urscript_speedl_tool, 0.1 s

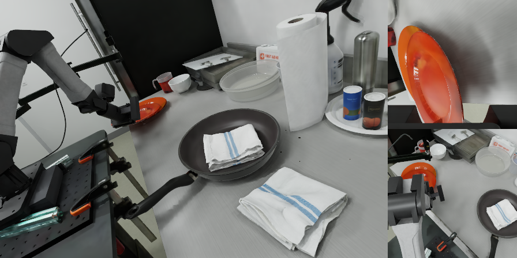R -465 371 841, 8 73 68, -8 68 -73, 30. Camera 445, -18 51 84, 94 33 0

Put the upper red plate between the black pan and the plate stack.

speedl(in_tool([-0.001, 0.000, 0.007, 0.00, 0.00, 0.00]), a=5)
rq_move(153)
